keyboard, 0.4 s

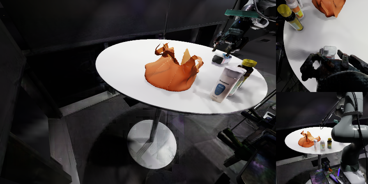R 454 195 602, -41 89 -21, -47 -1 88, 72. Camera 253, 2 62 78, 100 -4 0

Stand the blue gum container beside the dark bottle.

> z14
